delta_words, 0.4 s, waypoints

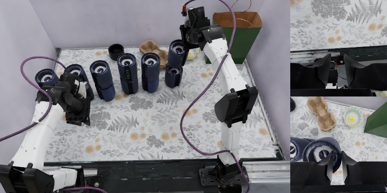R 165 672 699, -14 67 73, 98 -3 21, 18. L -265 765 371, 8 96 27, 100 -9 0, 34. Camera 952, -2 84 54, 100 3 0

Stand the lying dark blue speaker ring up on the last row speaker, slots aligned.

R down 6 away 4 tipaway 0 close 18 L right 0 open 1
